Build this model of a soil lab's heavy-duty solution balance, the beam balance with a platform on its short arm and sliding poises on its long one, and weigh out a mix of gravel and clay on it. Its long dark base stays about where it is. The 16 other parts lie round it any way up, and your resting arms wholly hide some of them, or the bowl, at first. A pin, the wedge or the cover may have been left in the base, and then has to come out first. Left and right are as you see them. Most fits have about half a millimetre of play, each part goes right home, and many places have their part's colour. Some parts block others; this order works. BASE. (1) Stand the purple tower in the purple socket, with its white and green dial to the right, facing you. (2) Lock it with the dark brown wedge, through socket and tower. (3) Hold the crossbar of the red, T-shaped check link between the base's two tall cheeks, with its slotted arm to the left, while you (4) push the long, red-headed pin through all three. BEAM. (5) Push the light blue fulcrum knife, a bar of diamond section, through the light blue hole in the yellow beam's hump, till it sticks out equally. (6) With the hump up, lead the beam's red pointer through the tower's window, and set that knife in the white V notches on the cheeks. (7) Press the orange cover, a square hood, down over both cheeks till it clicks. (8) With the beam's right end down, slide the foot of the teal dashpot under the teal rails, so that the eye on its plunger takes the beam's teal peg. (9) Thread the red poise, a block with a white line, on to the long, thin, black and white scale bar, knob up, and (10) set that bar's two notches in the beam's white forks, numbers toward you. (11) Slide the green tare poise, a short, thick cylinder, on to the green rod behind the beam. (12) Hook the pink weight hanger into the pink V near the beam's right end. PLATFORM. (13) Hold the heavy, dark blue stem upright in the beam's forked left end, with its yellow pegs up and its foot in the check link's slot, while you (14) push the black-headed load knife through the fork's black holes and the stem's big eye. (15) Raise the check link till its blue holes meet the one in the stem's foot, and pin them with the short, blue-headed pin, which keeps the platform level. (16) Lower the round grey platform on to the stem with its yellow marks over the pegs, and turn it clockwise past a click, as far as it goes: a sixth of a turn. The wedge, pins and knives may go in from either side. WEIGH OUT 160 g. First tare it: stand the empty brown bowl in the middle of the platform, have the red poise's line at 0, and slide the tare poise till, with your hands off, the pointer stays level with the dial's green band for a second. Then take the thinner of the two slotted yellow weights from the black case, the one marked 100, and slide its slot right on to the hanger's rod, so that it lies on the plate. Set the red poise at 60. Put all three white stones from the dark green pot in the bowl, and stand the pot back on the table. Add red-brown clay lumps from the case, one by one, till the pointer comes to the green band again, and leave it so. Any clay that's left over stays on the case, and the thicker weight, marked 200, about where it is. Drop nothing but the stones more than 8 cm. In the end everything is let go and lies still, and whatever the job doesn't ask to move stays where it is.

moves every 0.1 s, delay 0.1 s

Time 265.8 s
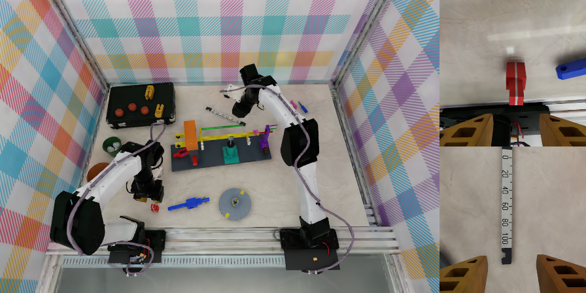C561 R518719418468590530545486588038 L438723318497597475600500491035

R488521512494500514500
R488516512497500512500
R487514512498499510500
R487515511498499509500
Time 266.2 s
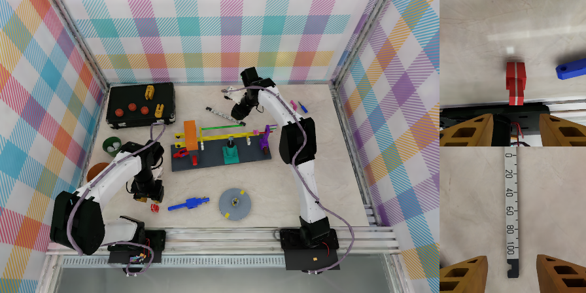C561 R516725419463589526548494587038 L438723318497597475600500491035

R487517510498498508500
R487517509498498508500
R487516509498498508500
R487515510499498508500
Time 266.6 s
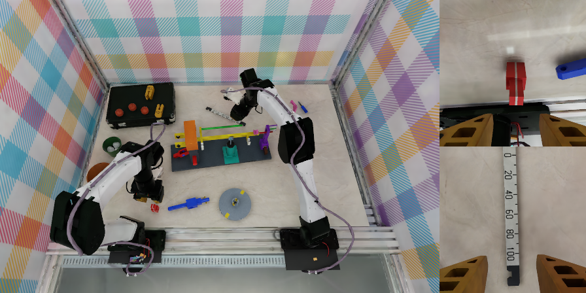C561 R516728420463589525549496587038 L438723318497597475600500491035

R488512509499498508500
R489510508499498508500
R490509508499498508500
R491509507499498508500
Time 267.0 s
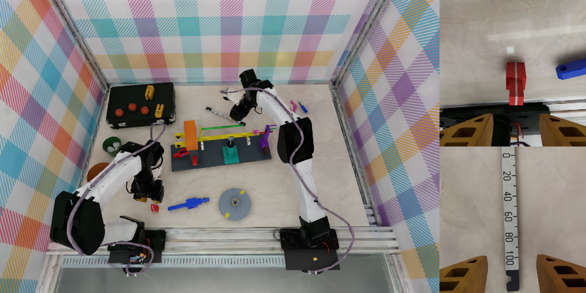C561 R515729420462589526549496587038 L438723318497597475600500491035

R491509507499498507500
R491509507499498507500
R491508505499498506500
R493504502499498505500
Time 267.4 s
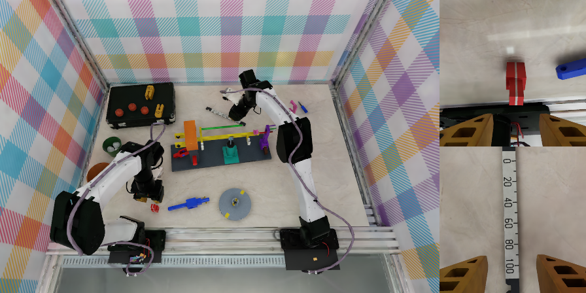C561 R513731421459588524548498588038 L438723318497597475600500491035

R497499501500499503500
R499496502
R501497502
R502497502
